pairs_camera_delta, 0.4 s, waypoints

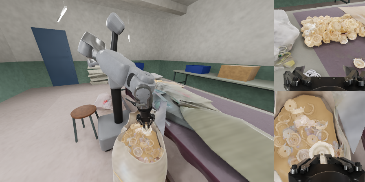R 56 217 485, 12 82 56, 99 -7 -10, 10. L -158 -345 1506, 80 56 19, -1 34 -94, 88. Camera 471, 1 -93 -37

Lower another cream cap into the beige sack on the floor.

R: position x=+13 y=+111 z=+47 rotation rx=+0.0 ry=+0.2 rz=+0.0 grip=-5
